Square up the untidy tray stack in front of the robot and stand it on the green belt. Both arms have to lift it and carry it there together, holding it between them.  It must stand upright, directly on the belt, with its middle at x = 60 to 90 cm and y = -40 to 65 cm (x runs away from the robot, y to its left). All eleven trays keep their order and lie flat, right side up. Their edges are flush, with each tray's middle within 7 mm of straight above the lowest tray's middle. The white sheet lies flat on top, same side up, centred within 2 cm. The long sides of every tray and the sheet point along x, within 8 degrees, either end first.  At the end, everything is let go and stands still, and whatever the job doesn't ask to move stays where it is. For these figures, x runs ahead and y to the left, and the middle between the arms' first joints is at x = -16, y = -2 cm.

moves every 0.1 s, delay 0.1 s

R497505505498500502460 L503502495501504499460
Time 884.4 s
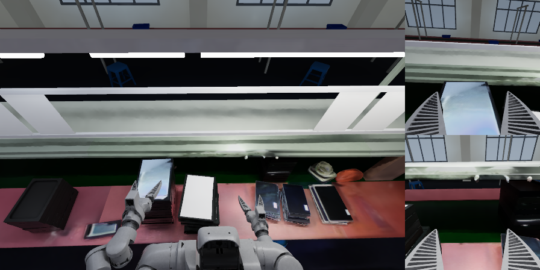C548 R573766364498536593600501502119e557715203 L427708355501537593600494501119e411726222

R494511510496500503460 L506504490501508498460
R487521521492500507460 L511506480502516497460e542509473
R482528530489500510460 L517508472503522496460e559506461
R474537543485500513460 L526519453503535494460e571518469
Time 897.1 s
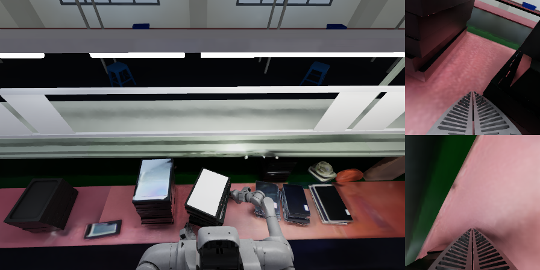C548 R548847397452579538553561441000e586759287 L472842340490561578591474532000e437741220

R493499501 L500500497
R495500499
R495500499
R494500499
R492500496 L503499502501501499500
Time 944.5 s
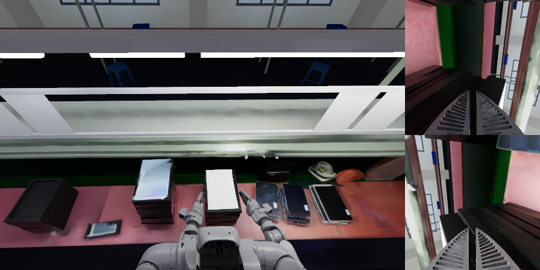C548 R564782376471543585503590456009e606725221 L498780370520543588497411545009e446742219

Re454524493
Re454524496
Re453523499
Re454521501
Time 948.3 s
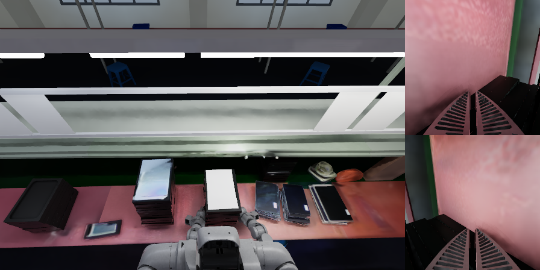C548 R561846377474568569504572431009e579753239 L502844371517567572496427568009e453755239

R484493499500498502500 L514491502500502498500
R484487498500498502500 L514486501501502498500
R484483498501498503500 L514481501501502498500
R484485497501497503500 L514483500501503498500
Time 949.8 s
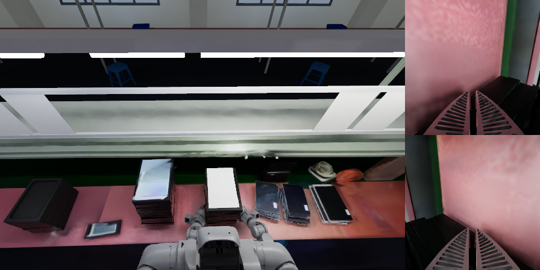C548 R561842377475568568505572430009e579752238 L502839372517567572496427568009e452755238

R484495499500498503500 L514496499
R484495499501498503500 L514496499
R484495499501498503500 L514496499
R484495499501498503500 L514496499
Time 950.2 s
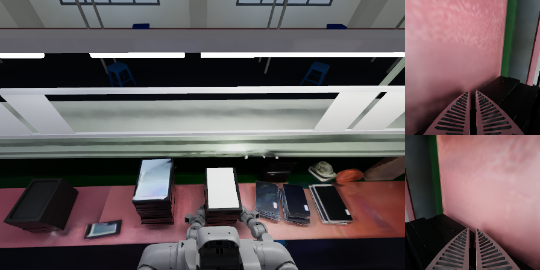C548 R561841377475568568505571430009e579752238 L502839372517567572496427568009e452755238

R484496499501497503500 L515496499
R484496499501497503500 L515496499
R484496498501497503500 L514496500
R484495501501498503500 L514495502
R484495504501498503500 L514495504
R484495508500498503500 L514496509
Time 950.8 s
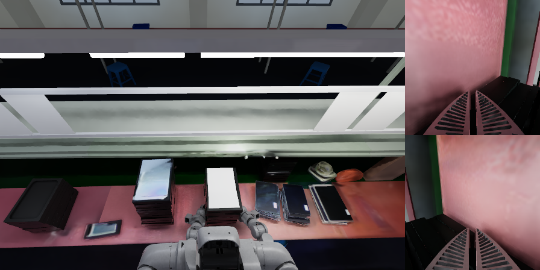C548 R561842377475568569505572430009e579752238 L502839372517567572496427568009e452755238

R485496511500498503500 L515496513
R484495516501498504500 L514495518501502498500
R484495519501498504500 L514495521501502498500
R484495523501497503500 L515496525501502498500
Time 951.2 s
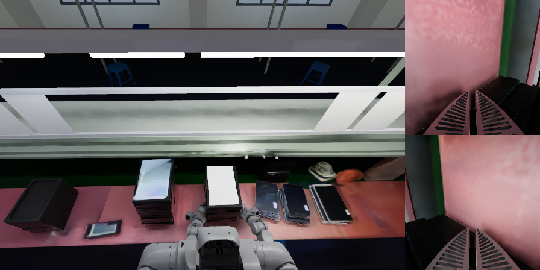C548 R561842382475569568504571430009e579754243 L502839377517567572497427568009e453757243

R485495527501497503500 L515495528501502498500
R485495531501497503500 L515495532501502498500
R485494533501498503500 L516494535501503498500
R486494535501498503500 L516494537501503498500
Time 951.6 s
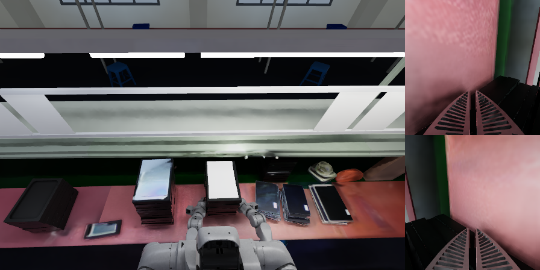C548 R561842392475569568504571430009e579758252 L502840387517567572496427568009e454760252

R486494535501498503500 L516493537501502498500
R486494535501498503500 L516493537501502498500e499505538
R486494535502498503500 L516493537501503498500e497504539
R484494535502497503500 L514493537501503499500
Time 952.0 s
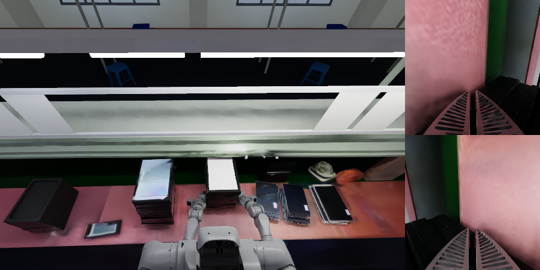C548 R562842406475569568504571430009e578761265 L503840401518567572496427569009e455762265

R484493536501497503500 L514493537
R485492536501497502500 L515493537501502498500
R486492536502498502500 L516493537501502498500
R486493536502498502500 L517493537502503498500
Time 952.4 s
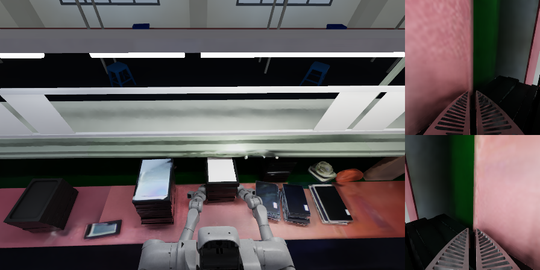C548 R562842419475569568503571430009e578762278 L503840414518568572497428569009e454762278

R486494536501497502500 L517492538502503498500e500494540
R486493536501497502500 L516491538502502498500e500492542
R485492536502497503500 L514490539502502499500
R484493536502497503500 L514491538
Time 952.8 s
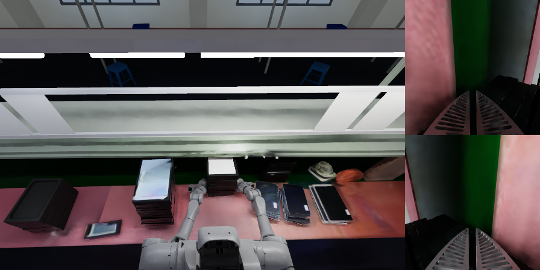C548 R563843432475569568503571429009e576760292 L504841427519567572497428569009e454760293

R485493536502498502500 L515491538501502498500
R485492534502498502500 L515490535501503498500
R485492531502497502500 L516489533502503499500
R486492527501497502500 L516490529502502498500
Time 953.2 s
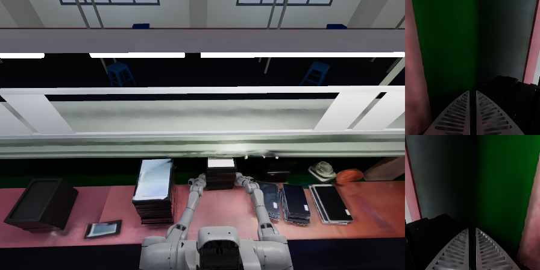C548 R563843444475569568502571430009e575756305 L504841440519568571497428569009e455755307

R486492524501497502500 L516490525502502498500
R484497518501497502500 L515494519501503498500
R484501513500498502500 L515498514500503498500
R485503508 L515499509499502498500
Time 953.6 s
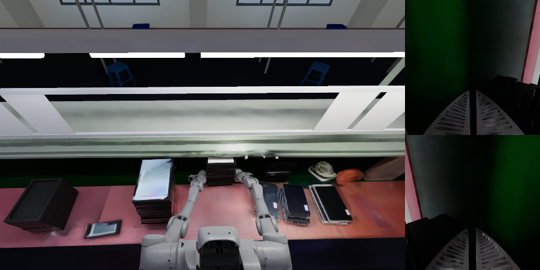C548 R564844452475569568503570429009e573752315 L504842447519568571497428569009e456749317

R485502505500497502500 L515499506
R485501503500497502500 L514498504
R485499502500497502500 L513498503500503499500e499491511
R486499502 L513497502e499492511
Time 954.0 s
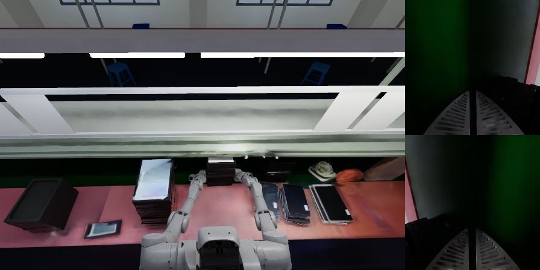C548 R564847453475570566502569428009e572749320 L505845448519569570497429571009e457746322

R484499502501497502500 L510497503
R484499501501497502500 L509498503
R484500501500497502500 L509499502
R493498500500499500500 L501497501500500500500
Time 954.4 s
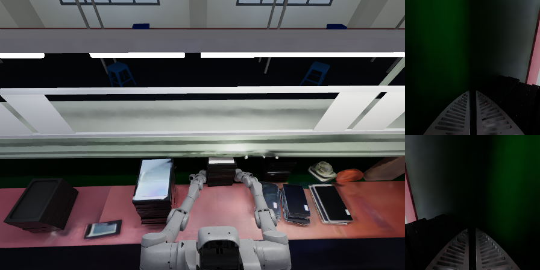C548 R564848453475571566502569428009e572748322 L505845449520569570497429571009e456744324

R501496500501500498500 L494495500500498501500
R508497499501502498500 L487495500500497503500
R517500498500504497500 L482496500501497504500
R514501489499503498500 L486499491500498503500
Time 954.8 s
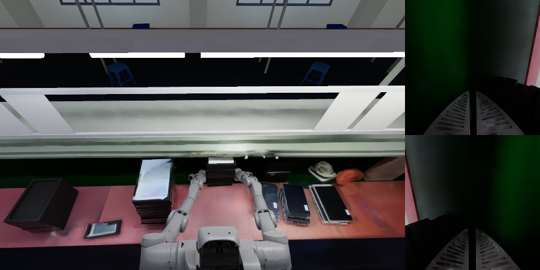C548 R565846454477570567503569428009e572749320 L503844449517570570497430571009e456745322

R506502480 L494501482
R501503469 L499501472
R500504463500500500500 L500501466
R500505464 L500502467500500500500
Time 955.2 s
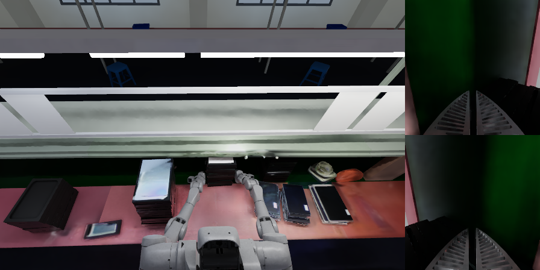C548 R567845447479571567503570428009e574754310 L501843442515570570497430571009e454751313

R500505469499500501500 L499503472e490513473
R500504482 L498502484
R501503492 L496502495
R501501498 L497500500
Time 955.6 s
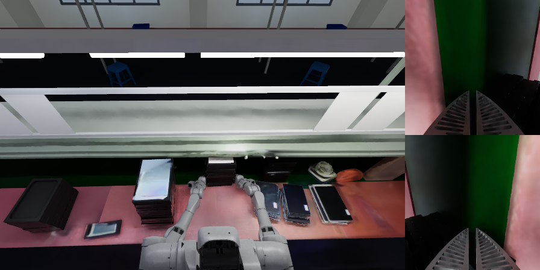C548 R567846438478571567503569428009e576758300 L502843433516570570498430571009e451756304

R502501498
R502501498
R502501499
hold
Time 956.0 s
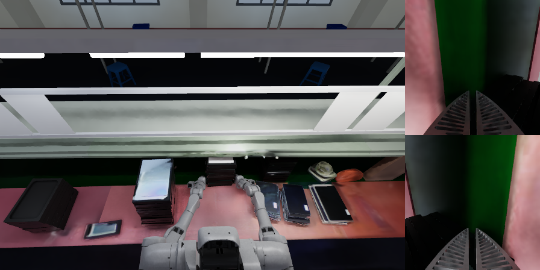C548 R567846437478571567503569428009e576758299 L502843433516570570497430571009e451756303

hold
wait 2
R496500500500499501500 L505501500500501499500
R492500500 L510501500500502498500
R488500501500497502500 L514500501500503498500
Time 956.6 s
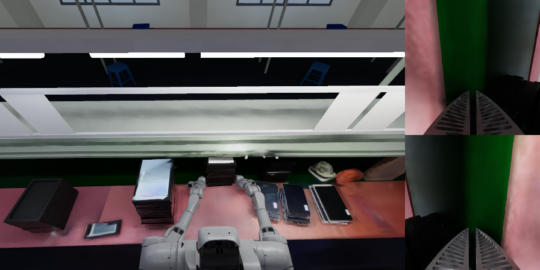C548 R567847437478571567503569427009e576758299 L502844432516570570497430571009e451756304

R485499502500497503500 L517498503501503498500
R484498502501497502500 L517497503501502497500
R485498502501497502500 L516498502500502497500
R485496503501497502500 L514496503500502498500
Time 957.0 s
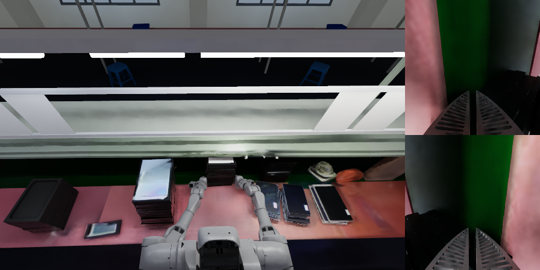C548 R565847437475571566502568427009e576758301 L505845433519570569497430571009e452756305

R485494504500497502500 L513493504500503498500
R485492508500497501500 L513491508500503498500
R485491512501497501500 L513490512
R485492516501497502500 L512491516
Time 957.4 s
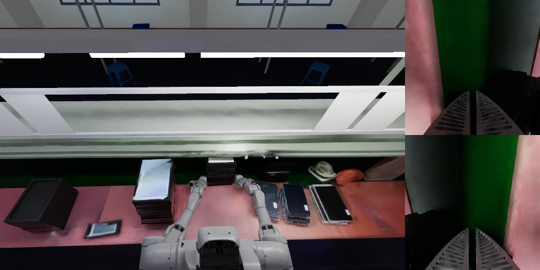C548 R565847439475572565502568427009e576757303 L505844435519570568497431572009e452754307

R485494518501497502500 L513493518
R485493521502498501500 L512493520
R485493522502498501500 L513492521502502499500
R485494521502497501500 L513492520
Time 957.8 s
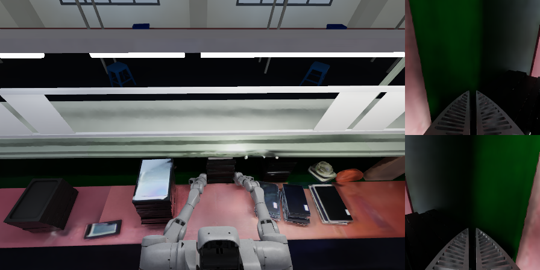C548 R565847444475572565502568426009e575754310 L505845441519571568497431572009e453751314

R486493521502497501500 L513492520502502498500
R486494518502497502500 L513493517502502498500
R486496515503497502500 L513495514502502498500
R487499511503497501500 L512498510503502498500
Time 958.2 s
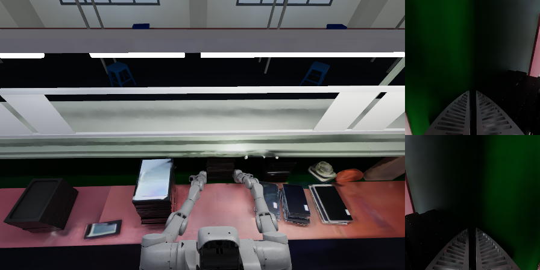C548 R564847450474571566502568427009e573750318 L505845447519570569497430572009e455746321

R487501507504498501500 L511499507504502498500
R487500505504498501500 L511500505504502498500
R487501504503497501500 L511500504503502498500
R487499503502497501500 L511497503502502499500
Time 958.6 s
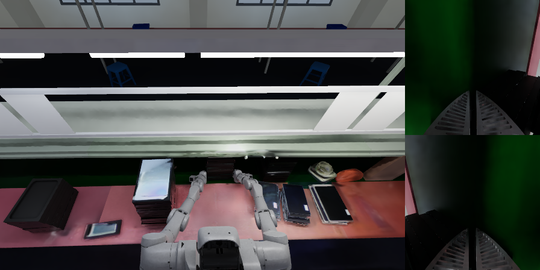C548 R565849452475568568502571430009e572748321 L505847448519567572497428569009e457743325

R487496503 L511495502
R487496502 L511495501
R487496502 L510495502
R487496502 L510495502
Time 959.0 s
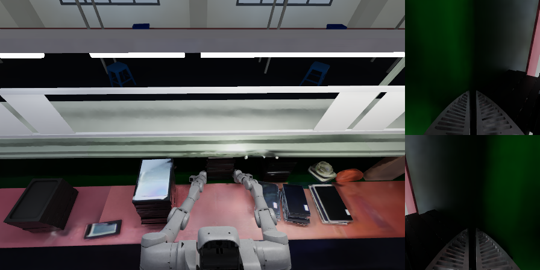C548 R565850453474568569502572430009e572747323 L505847449519567572497427568009e457742326

R487496502 L511494501
R487496502 L511494501
R486496501 L510495501
R486496501 L510496501
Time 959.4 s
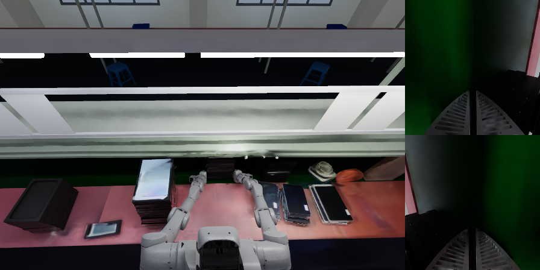C548 R565850453474568569502572430009e572747323 L505847449519567572497427568009e457742326

R486496501 L510496501
R487497501 L510495501
R487497501 L511495501
R486497501 L510495501
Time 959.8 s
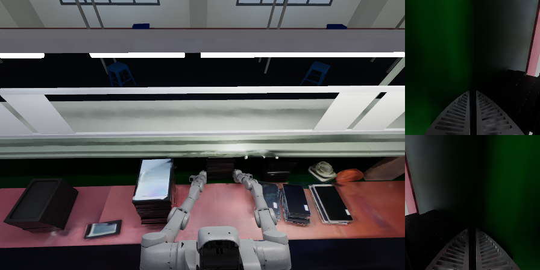C548 R565849453474568569502572430009e572747323 L505847449519567572497427568009e457742326

R486496501 L510496501
R486496501 L510495501
R495496501501499499500 L503495501500501500500
R503496500500501498500 L495494501500499501500
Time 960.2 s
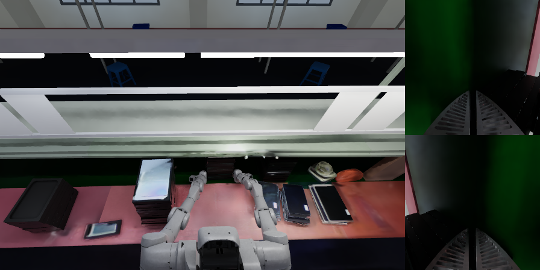C548 R564849453475568569502572430009e572747323 L505847449519567572497427568009e457742326

R510497499500502497500 L487495500501497503500
R517499499500503496500 L481498499501496504500
R512501498500502497500 L487501498500498503500
R504501499 L496501499
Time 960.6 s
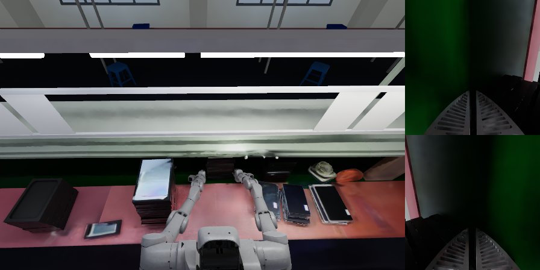C548 R568848454479568570502572431009e573750319 L501845449514567573497427568009e456745322

hold
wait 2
R500493499 L500493500
R500486498 L500486499
R500477497 L500476498
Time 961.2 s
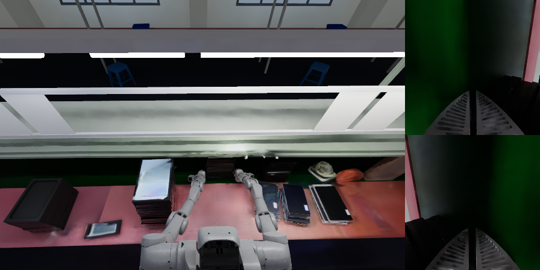C548 R569846454480568570503572431009e573751317 L501843449514567573497427568009e455746321

R500471496 L500471497
R500468497 L500468497
R500468497 L499468497
R494476497500498502500 L505477497500501498500
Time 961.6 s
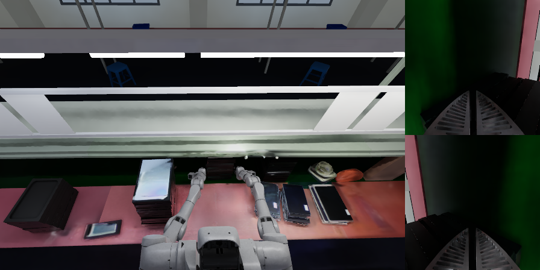C548 R569834453480569570503572431009e575754311 L501832448514567573497427568009e453750315

R488485497500497503500 L510485498501503497500
R486494498500497503500 L513494498500503497500
R486497499501497503500 L513498499500503497500
R487499500500497503500 L512500500500503497500
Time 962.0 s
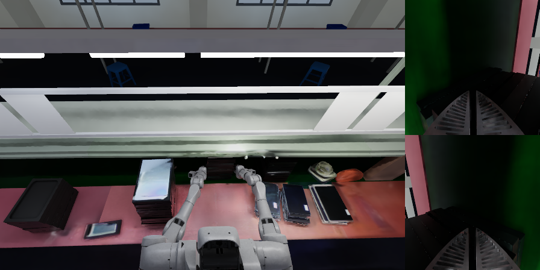C548 R566829452476568569503572430009e576755309 L504827447517566573497427568009e452752313

R488499501500497503500 L513499500500503498500
R491497500 L510499499
R491495499 L509497498
R491495498 L508497496
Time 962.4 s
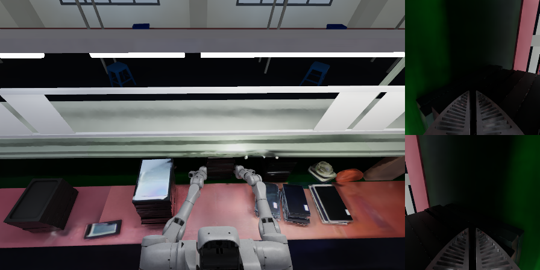C548 R565830451474568568503572430009e576754310 L505827448519566572497427568008e452751313

R491496497 L508497495
R494497498501499501500 L505498496
R497498499501500500500 L502499498500501500500
R504498500501501499500 L497500499500499501500
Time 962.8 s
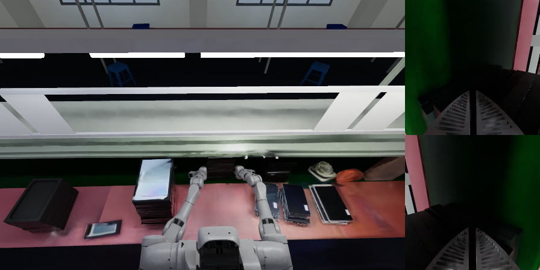C548 R564829450474568569503572430009e577755309 L505826447519566572497427568008e451752312

R509498501500503498500 L492499499500498502500
R513499501500503497500 L488499500500497503500
R512499501500503497500 L488500500500497503500
R507500500 L492500500
